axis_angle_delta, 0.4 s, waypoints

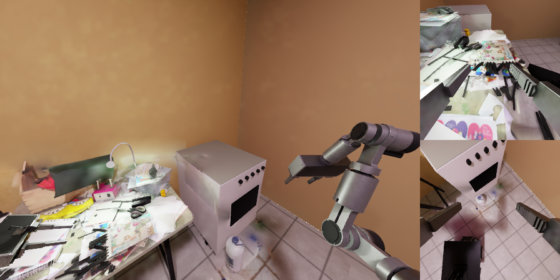R 597 -381 274, 50 0 -87, -1 -100 -1, 92. L 497 555 124, 44 -75 -50, -86 -50 0, 64. Base. Head 0 21. Camera 132 -1 640, 94 -1 -35, -1 -100 -1

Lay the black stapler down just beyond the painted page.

right rotation: 0.80 0.56 -0.22 0.2
left gripper: 6.2
base: 1.8 0.6 -2.2
